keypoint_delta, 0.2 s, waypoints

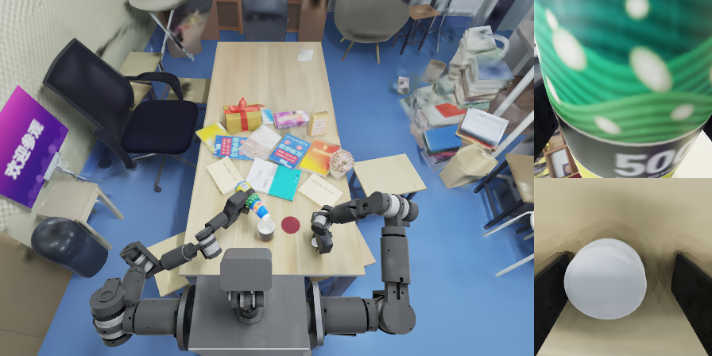R 231 1276 528, 0 100 0, 16 0 -99, 58. L -79 1117 678, 51 39 76, -35 91 -23, 67. Camera 1295, 0 82 57, 100 0 0

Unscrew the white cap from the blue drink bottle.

R501499500500501495499500504 L499499499518465506486539490
